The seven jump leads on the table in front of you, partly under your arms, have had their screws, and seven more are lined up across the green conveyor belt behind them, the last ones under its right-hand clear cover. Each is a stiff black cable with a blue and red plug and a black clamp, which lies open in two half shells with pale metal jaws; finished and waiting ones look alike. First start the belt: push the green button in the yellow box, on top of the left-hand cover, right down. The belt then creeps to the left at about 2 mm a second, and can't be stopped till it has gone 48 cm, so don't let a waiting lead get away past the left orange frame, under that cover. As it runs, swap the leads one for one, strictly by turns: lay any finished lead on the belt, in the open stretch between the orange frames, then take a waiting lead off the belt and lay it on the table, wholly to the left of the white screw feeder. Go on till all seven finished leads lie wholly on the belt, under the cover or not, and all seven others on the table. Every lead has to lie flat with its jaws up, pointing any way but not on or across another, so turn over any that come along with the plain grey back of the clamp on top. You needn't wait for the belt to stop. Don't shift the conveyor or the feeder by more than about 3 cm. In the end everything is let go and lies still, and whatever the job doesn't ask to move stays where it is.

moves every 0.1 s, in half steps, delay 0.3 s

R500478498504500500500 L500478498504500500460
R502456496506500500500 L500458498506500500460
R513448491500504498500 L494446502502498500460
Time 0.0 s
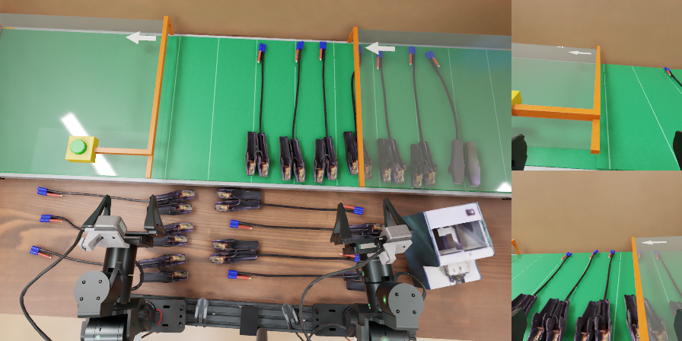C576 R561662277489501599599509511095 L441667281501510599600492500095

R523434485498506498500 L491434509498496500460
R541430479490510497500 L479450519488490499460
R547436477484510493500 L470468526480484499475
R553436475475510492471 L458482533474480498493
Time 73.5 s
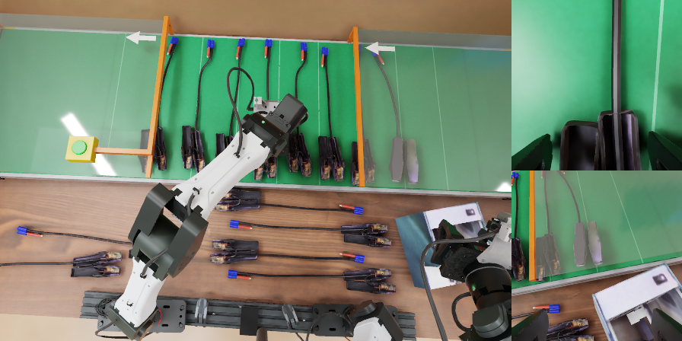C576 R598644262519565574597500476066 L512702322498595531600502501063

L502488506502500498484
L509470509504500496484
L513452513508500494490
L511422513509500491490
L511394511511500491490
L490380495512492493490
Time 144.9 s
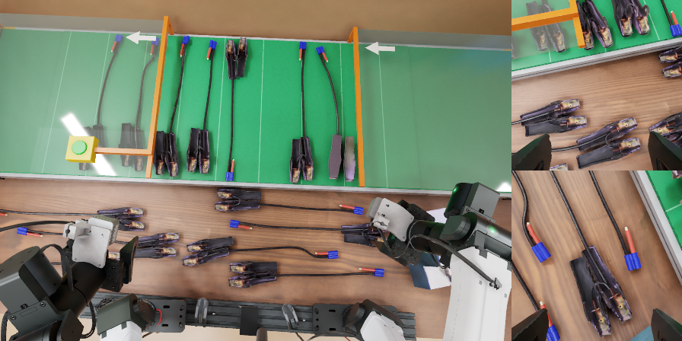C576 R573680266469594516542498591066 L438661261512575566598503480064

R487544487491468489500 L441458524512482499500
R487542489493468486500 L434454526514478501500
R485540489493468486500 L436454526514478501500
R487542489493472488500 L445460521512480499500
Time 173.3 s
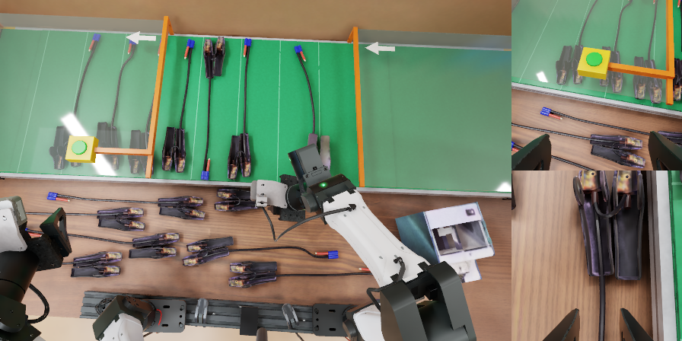C576 R515700283451587503505499600026 L412645269485564576598503517064

R506500502
R508500501
R506500502
R504498502
hold
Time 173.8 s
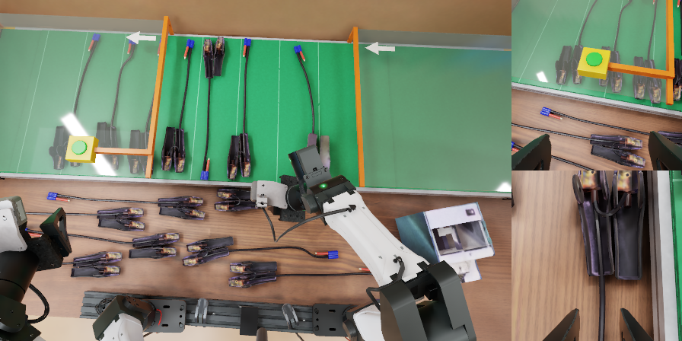C576 R515700283451587503505499600026 L412645269485564576598503517064

hold
hold
hold
hold
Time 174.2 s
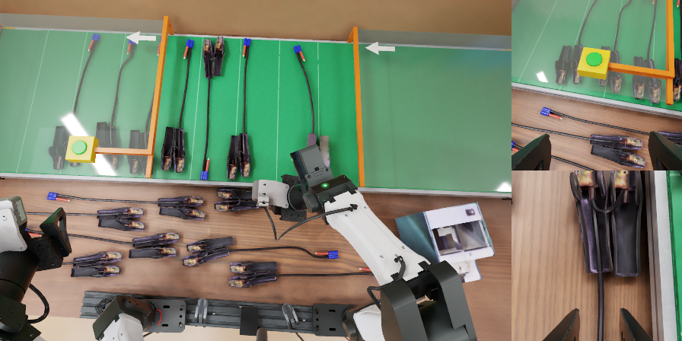C576 R516700283451587503506500600026 L412645269485564576598503517064

R502518500
R502532500
R502532498
R504532496
R502528502
R502528500
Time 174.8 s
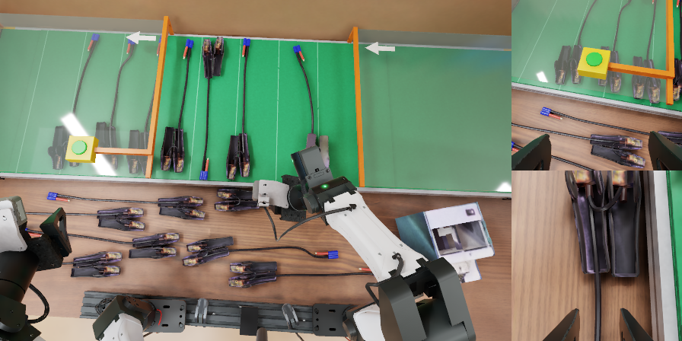C576 R516704283451587503506500600026 L412645269485564576598503517064

R500524498498498500500
R500522498
R500520500
R500520500
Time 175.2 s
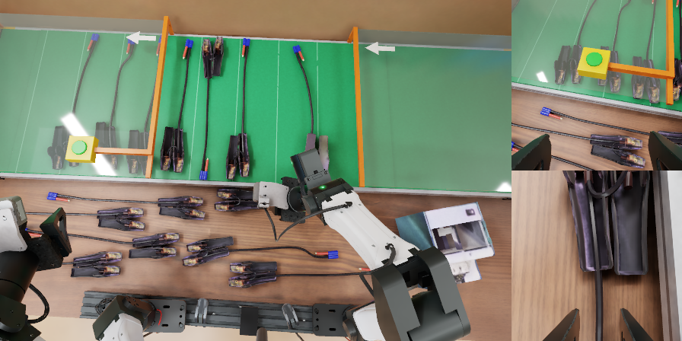C576 R516708283451587503507500600026 L412645269485564576598503517064

R500516500
R500514500
R500510498
R500508498
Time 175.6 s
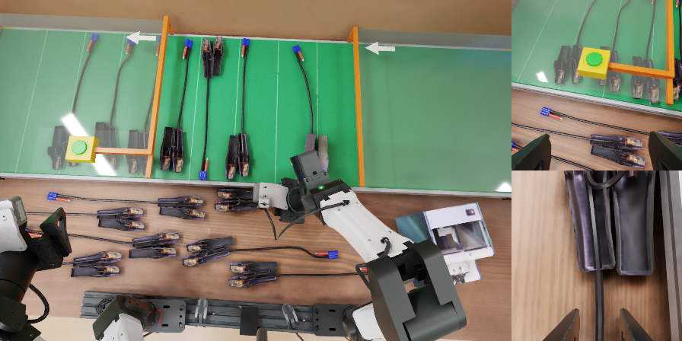C576 R516710284450587503507500600026 L412645269485564576598503517064

R500506498
R500504500
R500504500
R500504500
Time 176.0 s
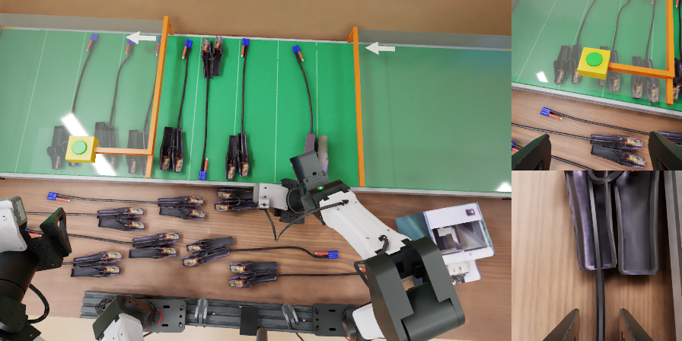C576 R516711283450587503507500600026 L412645269485564576598503517064

hold
hold
hold
R500502500500500500473
R498502500500500500473
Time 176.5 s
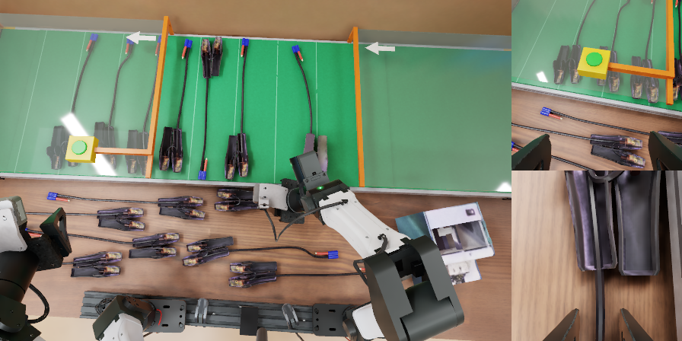C576 R516711283450587503506500600026 L412645269485564576598503517064

R498496500502500500492
R498492502502500500495
R496476506506500502495
R495462512508500501495
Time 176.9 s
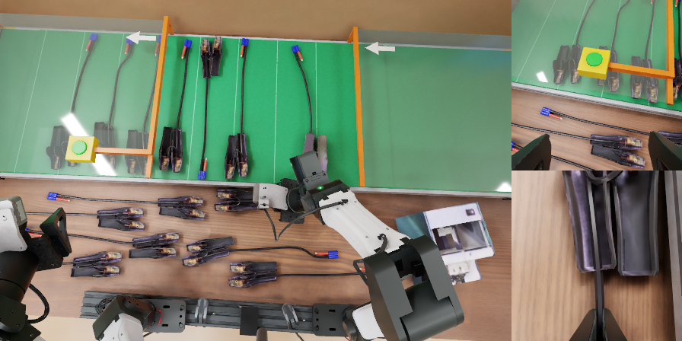C576 R516711284450587503506500600005 L412645269485564576598503517064

R493436512510500503495
R489408517514500505495
R487376517518504507495
R483356515518506507495
R484344503516516505495
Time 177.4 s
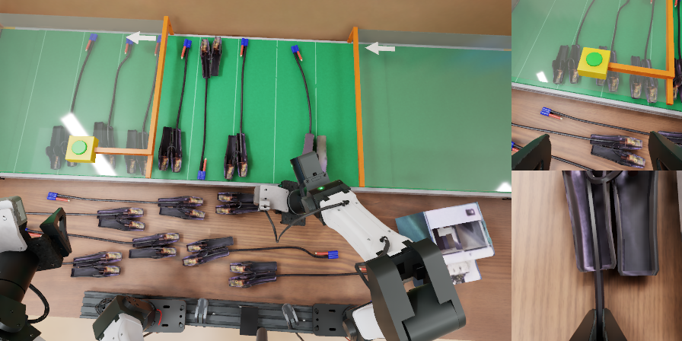C576 R517709281451587500506503600005 L412645269485564576598503517064

R484340495512526505495
R485360509510540505495
R488380529508550505495
R493420549504558502495
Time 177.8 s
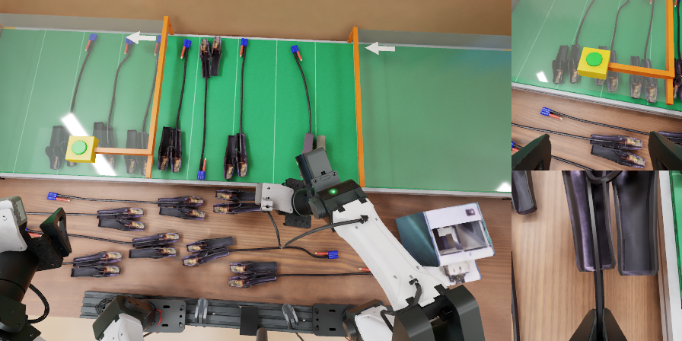C576 R517689278451587504510501599005 L412645269485564576598503517064

R496446558500560500495
R497460574502562500495
R496470588502562502495
R498484596502560502495
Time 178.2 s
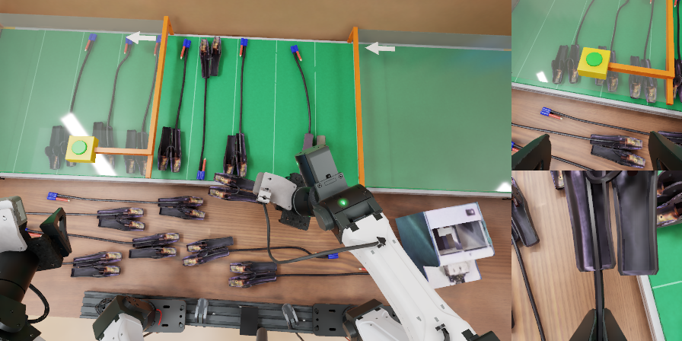C576 R516679282453587516533501594005 L412645269485564576598503517064

R500492598502556500495
R501488586504546500495
R502486588506544502495
R502484594508542501495
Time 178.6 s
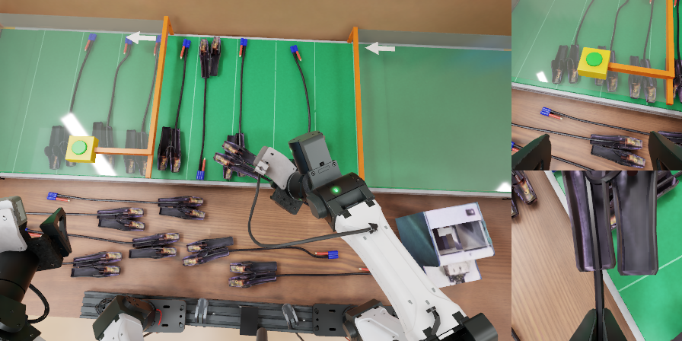C576 R516680294460588526557502582005 L412645269485564576598503517064

R505488606510544501495
R507484580508534501495
R507482582508534501495
R506478592510536501495
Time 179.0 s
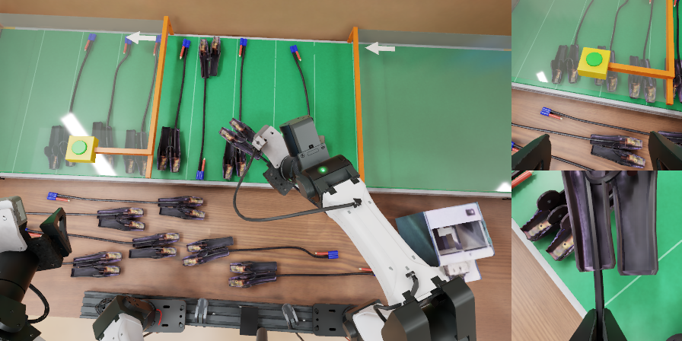C576 R515684306466588532571502571005 L412645269485564576598503517064

R505480608510542501495
R507480580510534501495
R509476582510536501495
R508472592512538501495
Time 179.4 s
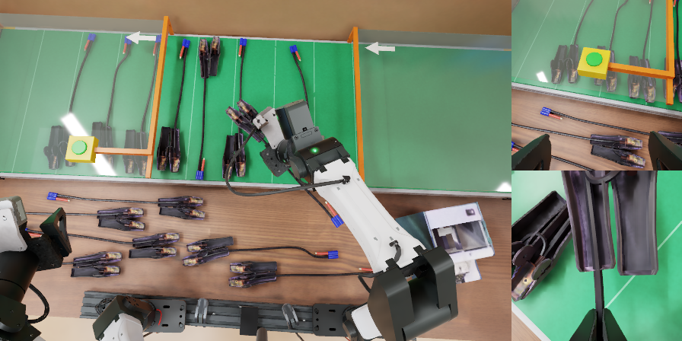C576 R516687317471589536580502560005 L412645269485564576598503517064

R507474608512542499495
R513480605508546499495
R515480605508546499495
R515476603510546499495
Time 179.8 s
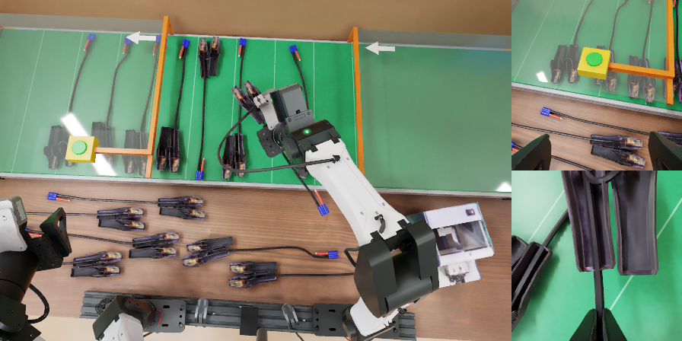C576 R515688329476588541588502548005 L412645269485564576598503517064

R515478603510546499495
R515482603510548499495
R516486601512546499495
R517480573512536499495
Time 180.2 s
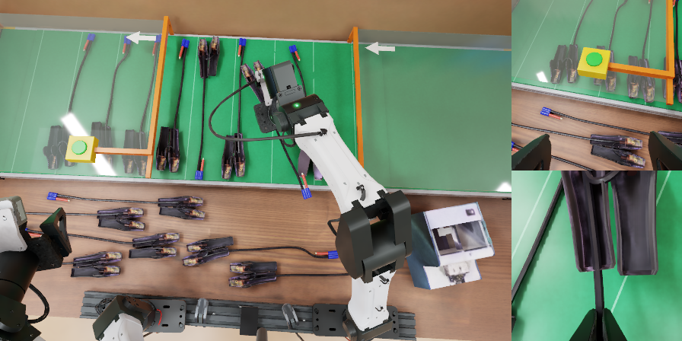C576 R516690342485589543595501531005 L412645269485564576598503517064

R516490557512530499495
R513494547512526499495
R513500547510524499495
R512502539510520499495
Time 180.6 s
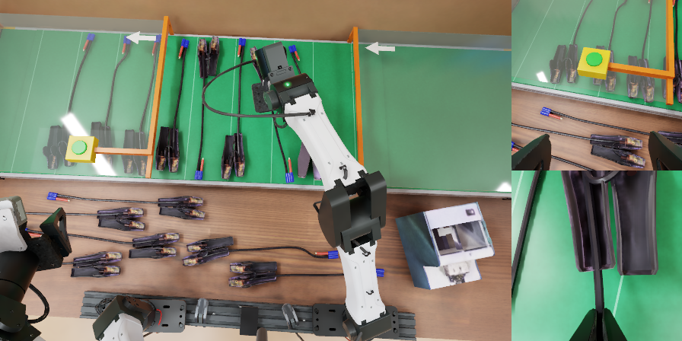C576 R516694353492589545599501516005 L412645269485564576598503517064

R512498529510516497495
R512490525512514497495
R509488523512512499495
R509494519510510497495
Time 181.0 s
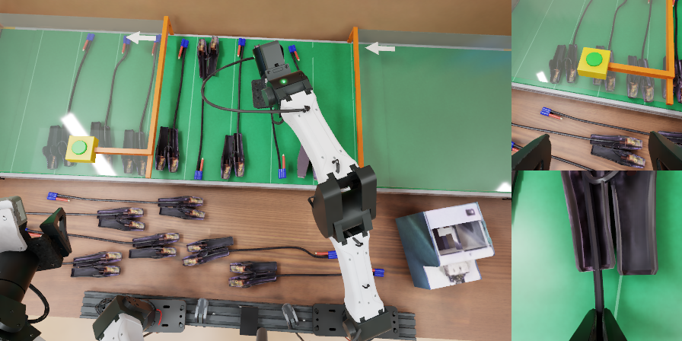C576 R517699356495589545600501510005 L412645269485564576598503517064

R511502511506508498495
R512510507504508496495
R512514505502508496495
R512508507504508496495
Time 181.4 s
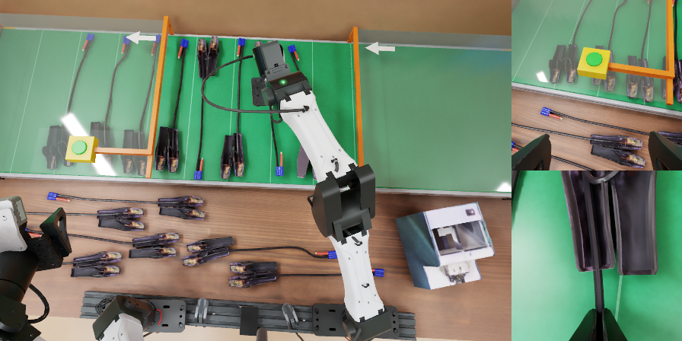C576 R516698359495587549600501508005 L412645269485564576598503517064

R512502507504508496495
R512500507502508496495
R512496507504508496495
R512496507504508496495
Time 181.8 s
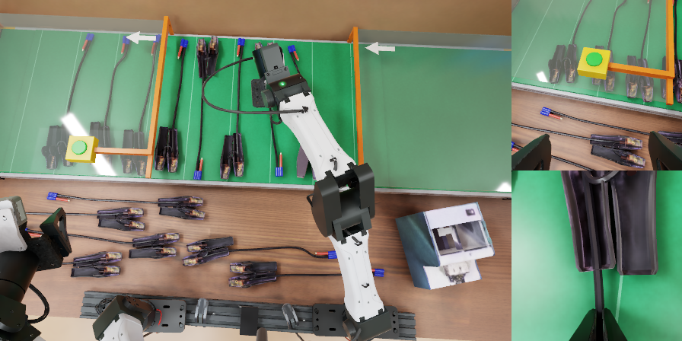C576 R516701359495587548600501508005 L412645269485564576598503517064

R512496507504508496495
R510496507504508498495
R508496505502506498495
R504496506
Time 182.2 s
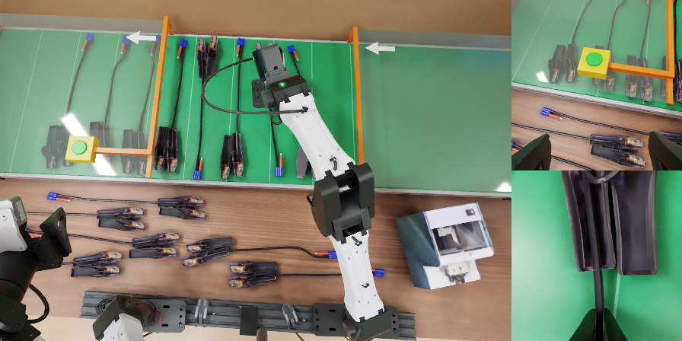C576 R517701359496587549600500507005 L412645269485564576598503517064

R502494504
R500494504
R500494502
R498494502
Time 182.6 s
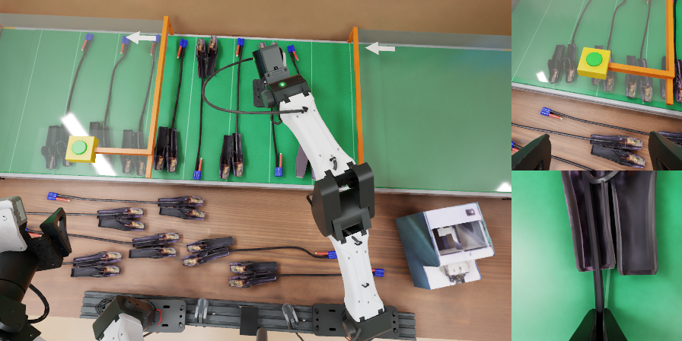C576 R518701359498587549600499505005 L412645269485564576598503517064

R498494502
R498494502
R498494502
R498496502
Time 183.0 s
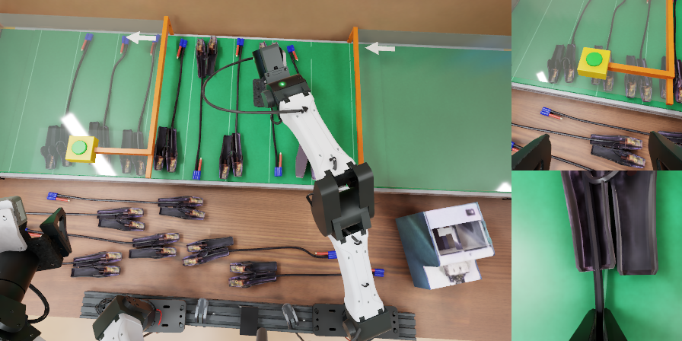C576 R518701359499587549600499505005 L412645269485564576598503517064

R498496502
hold
hold
hold
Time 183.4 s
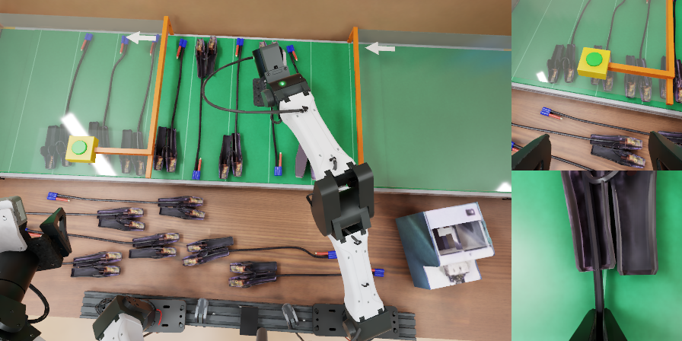C576 R518700359498587549600499504005 L412645269485564576598503517064

hold
R498494502502498502521
R498488504504500502521
R496478506504500502515
R495468508506500502500
R497442508506498504500
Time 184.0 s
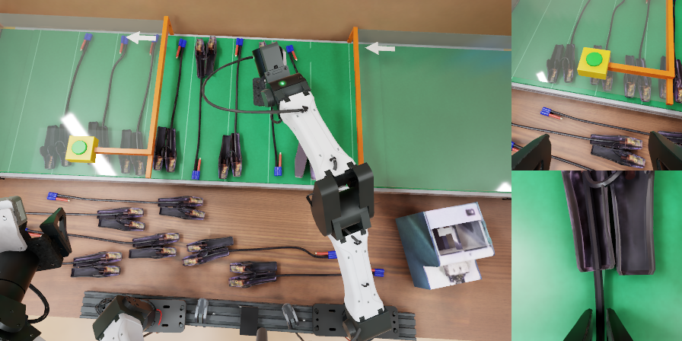C576 R518700360498587550600499504024 L412645269485564576598503517064

R498430502506498502500
R505408492506500502500
R511392481
R528412460500502502511
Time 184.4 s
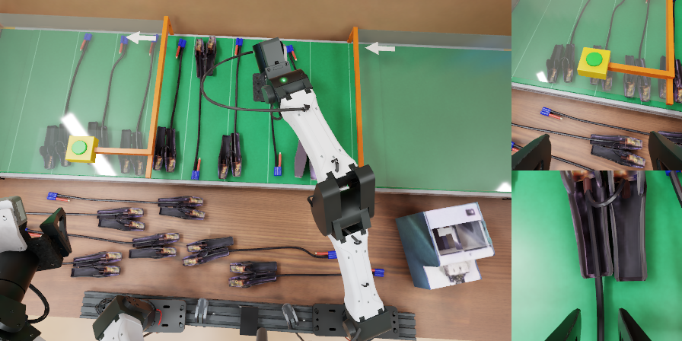C576 R518694361498586551600500504025 L412645269485564576598503517064

R541422451502504504511
R552440435498504502506
R555458426494504502500
R549472425492502502500
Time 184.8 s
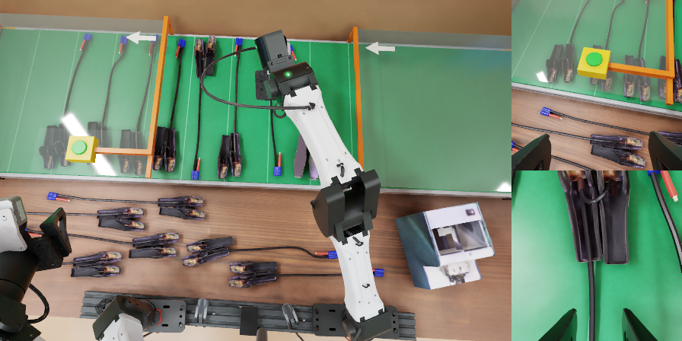C576 R521687356500588548600499503035 L412645269485564576598503517064

R542474431492502502500
R525472452
R519478459498498504500
R515490459498498504500
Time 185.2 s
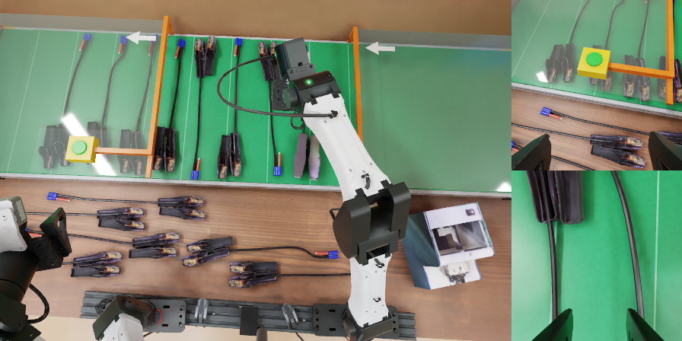C576 R531685345503590543600497499035 L412645269485564576598503517064

R517494459496498504500
R512488467
R504486476502496506500
R499488482504496506500
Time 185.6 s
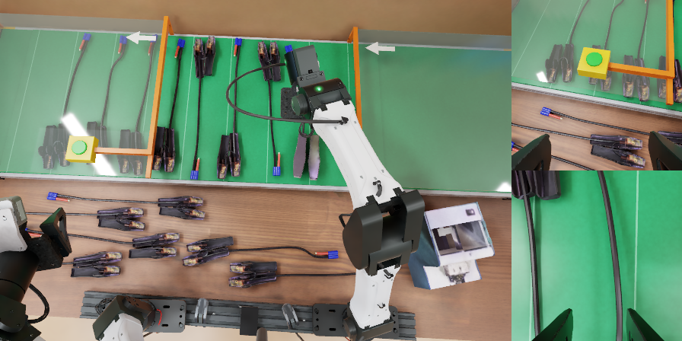C576 R535686340503592539600497498035 L412645269485564576598503517064

R497492484502496504500
R497494484
R497494486502496504500
R497498484
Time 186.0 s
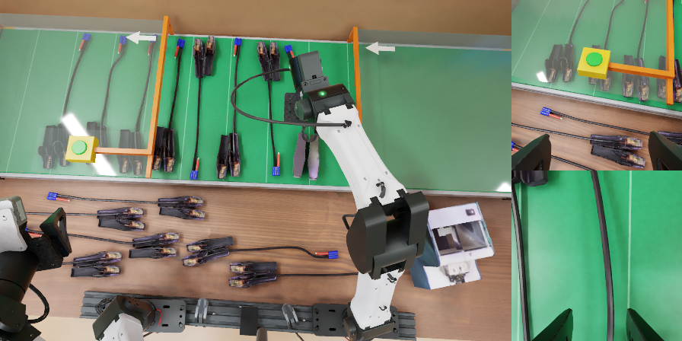C576 R536688339503592539600498497035 L412645269485564576598503517064

R497498484
R497494484
R497490484
R497486486
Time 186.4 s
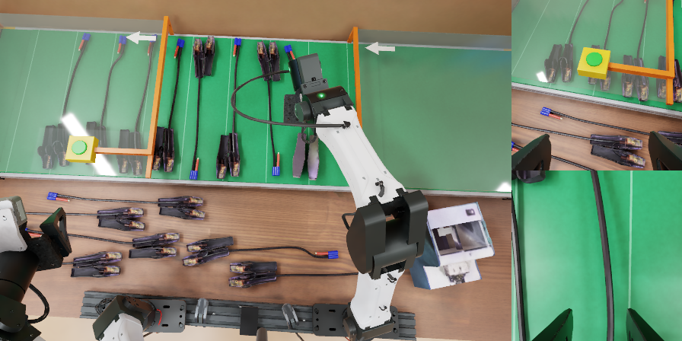C576 R536690339503592539600498497035 L412645269485564576598503517064

R497486486
R497486486
R497484490
R498482494
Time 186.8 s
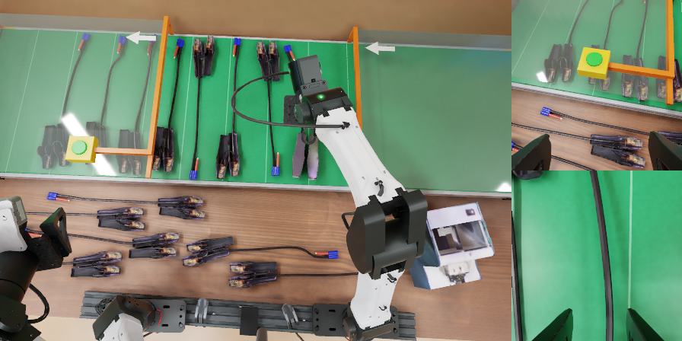C576 R536691339503592539600498497035 L412645269485564576598503517064

R498488498
hold
R500504498
R500504498
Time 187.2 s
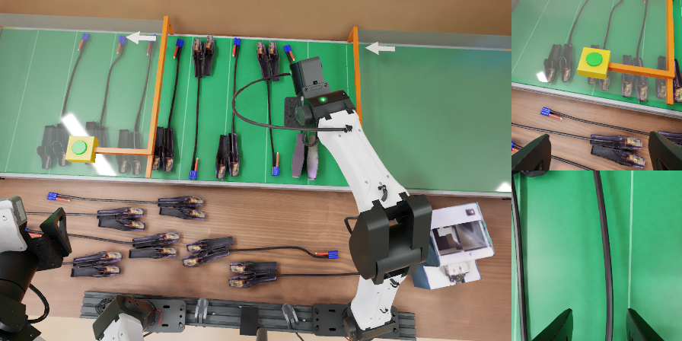C576 R536688338501591540600500499035 L412645269485564576598503517064

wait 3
R502520502
R504534504
R504534502
R504536500
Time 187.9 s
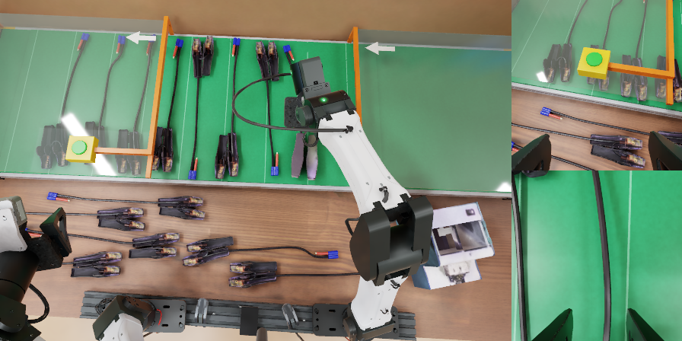C576 R536689338501591541600500499035 L412645269485564576598503517064

R504538502
R504544498
R504544498
R504544498494500498500
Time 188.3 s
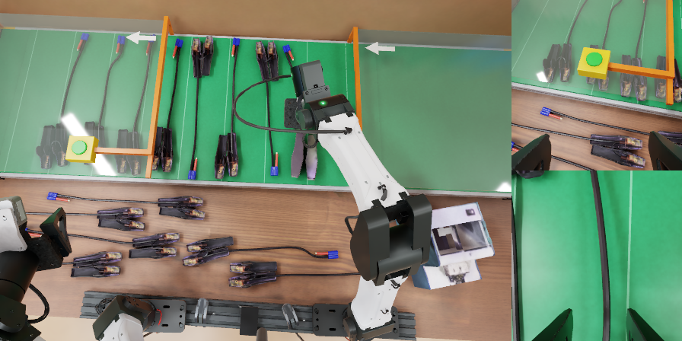C576 R536691338500591542600500499035 L412645269485564576598503517064

R504546498494500498500
R504546496494500496500
R504546496492500497500
R502544496492500497500
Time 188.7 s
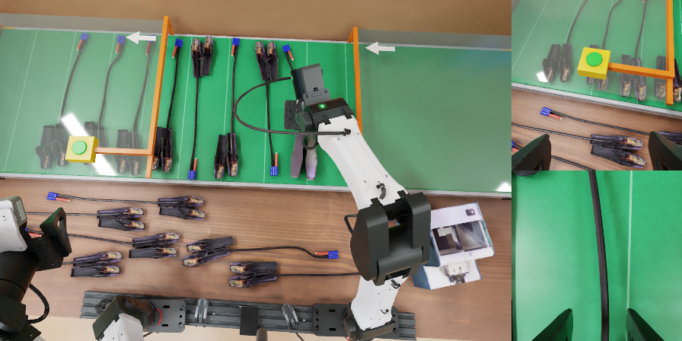C576 R536693339500590544600501499035 L412645269485564576598503517064

R502542498492500499500
R502542496492500499500
R502544494492500497500
R504542494492500497500
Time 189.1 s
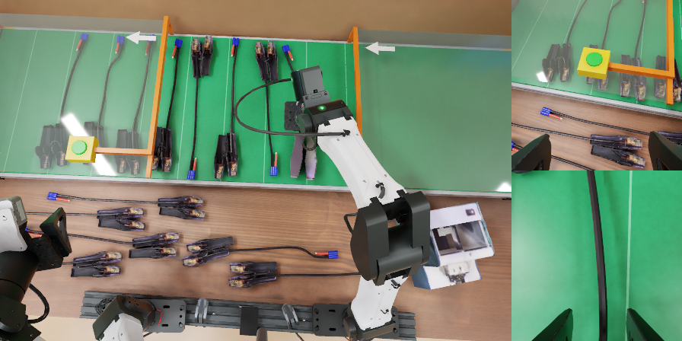C576 R536694339500590544600501499035 L412645269485564576598503517064

R502540496492500497500
R502534496492500499500
R502522498
R500506500
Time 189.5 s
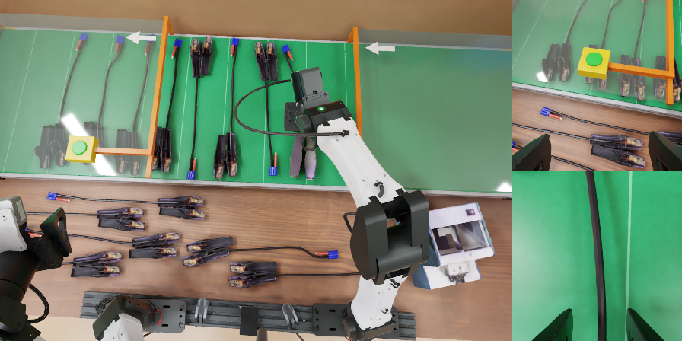C576 R536697338500590543600500500035 L412645269485564576598503517064

hold
hold
R500498502500500500465 L502486502502502502516
R498498500500502500465 L504472504504502502516
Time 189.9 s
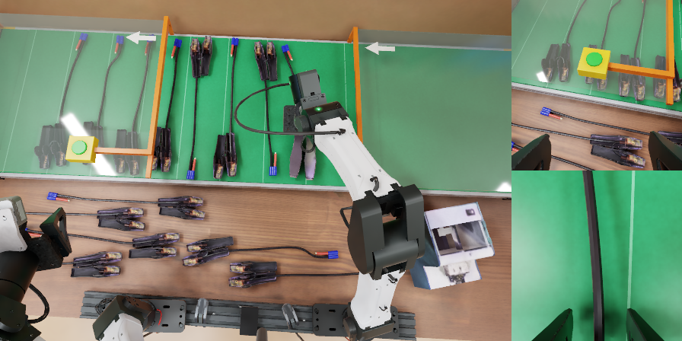C576 R536700338501591540600499500035 L412645269485564576598503517064

R496486506502500502486 L515474509504506496508
R497474510506502502493 L525480514501510490500
R497454516510502501493 L541496521497514478500
R497434522514502503493 L554502525496518470500
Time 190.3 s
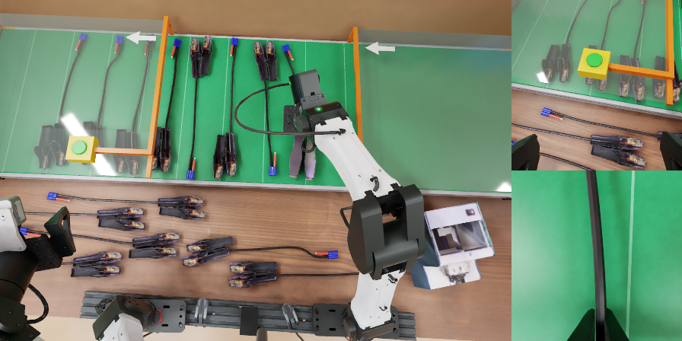C576 R536700338500592540600500500007 L412643269485563576598503517079

R497412520514502503493 L564506530494518462500
R495394520516502503493 L572508532493520456500
R491378515517500513493 L576508533493520452500
R485366509515500521493 L578506533491518450500
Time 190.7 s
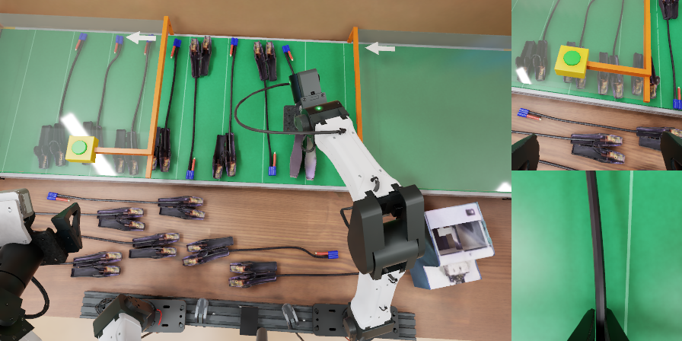C576 R536698338501592539600499500007 L419645272501568574599490508079

R476380496514500535493 L580510531489518449500
R465400492513500547493 L582512529489516449500
R459416485511500555493 L584512529489516447500
R456434477506500558493 L584514531487516445500
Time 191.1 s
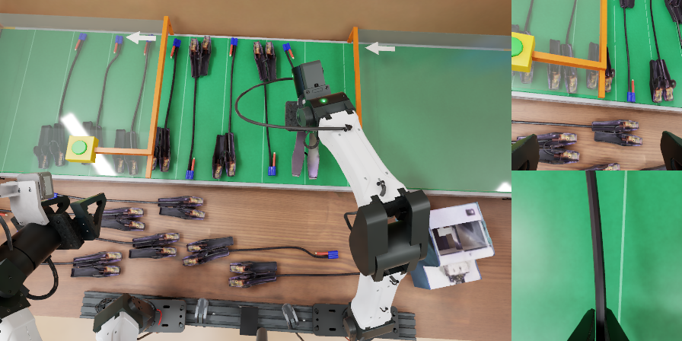C576 R536691336496593537600504500007 L430649278526569567594466499079

R452440473504500558493 L584518529482514443500
R450434473504498560493 L586516529482514443500
R450428471504498560493 L586514527480512443500
R452424471504498560493 L586514525478512443500
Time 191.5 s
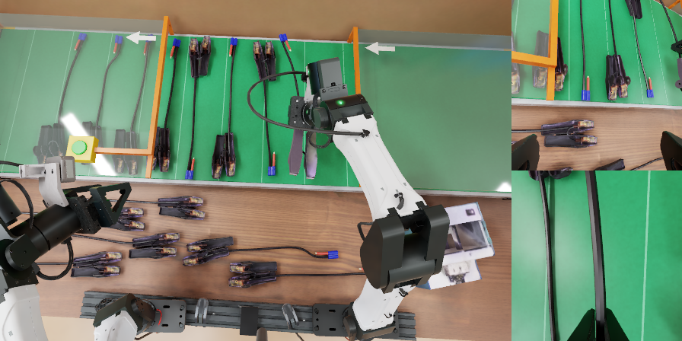C576 R532686335474589538596529499007 L442652284549564560582444493079

R452420471504500562493 L586514523476510441500
R450420469504498562493 L585514521474510441500
R452418467502498562493 L587516517470510440500
R452418465500498562493 L587518515466510440500
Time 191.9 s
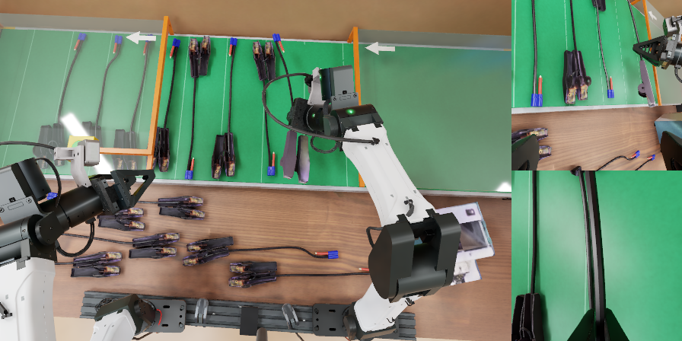C576 R526683332452579539585553499007 L455654290567552553565425491079

R454418463500498562493 L585518513462508438500
R455418461498496560493 L585520511458508439500
R457418457496496560493 L583524507450508439500
R457420457496496560493 L583532507444508439500
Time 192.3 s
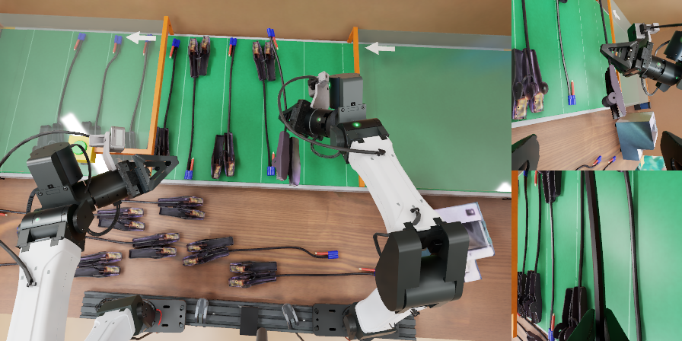C576 R520678330433562541567574499007 L467655297582534547543411488079

R459422454494494561493 L572536505441506448500
R461426452490494561493 L564540504437506454500
R461430450486492559493 L556534504446502465500
R463434450483492555493 L550528505456498477500
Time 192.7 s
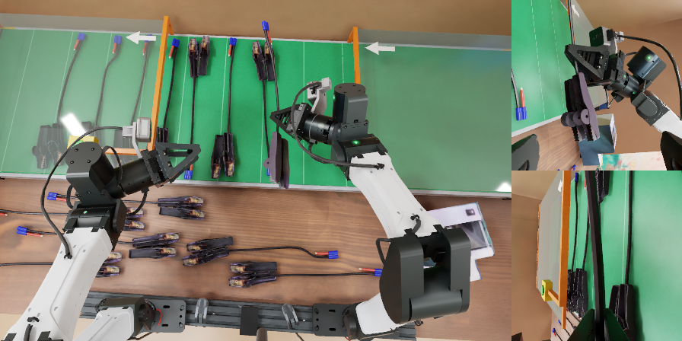C576 R515672328419539543544590502007 L480655301591512541517402491079

R471444458483492541493 L532522506467496486500
R470454462480492535493 L521518509478494493500
R468458466486492533493 L514516507486494497500
R472466470488494527493 L514512505492496499500
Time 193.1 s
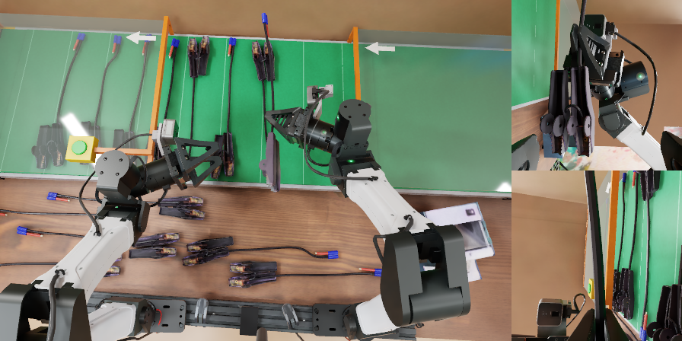C576 R511666325411516543519598503007 L489658301594505535502400509079

R472484476483494519493 L508510505494496500500
R473494482485496513493 L506510504494496500500
R471492484491496513493 L504510504
R473494486493498510493 L504510504
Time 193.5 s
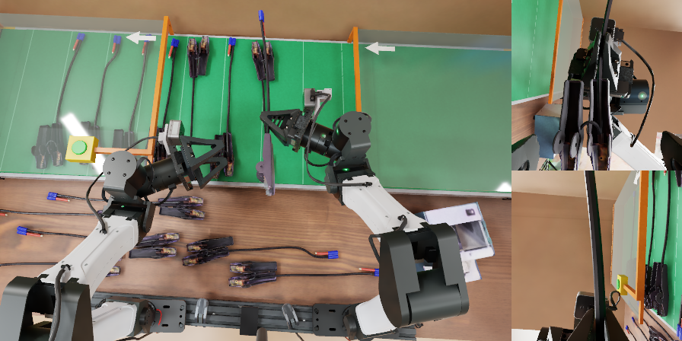C576 R508661322409505542506600501007 L490658301593506536501401513079

R475498490492498506493 L504510504
R477498491494500504493 L504510502
R482494495 L502508502
R486494495 L500506500
